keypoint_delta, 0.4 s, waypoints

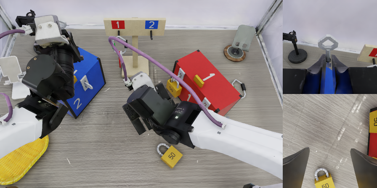R 43 610 268, -19 75 64, 85 -21 49, 77. L -199 429 419, -15 -13 98, 99 -9 14, 10. Camera 720, 2 88 48, 100 -2 0

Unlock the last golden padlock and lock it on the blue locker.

R523479483523538416515549447 L500500500490501499510499501
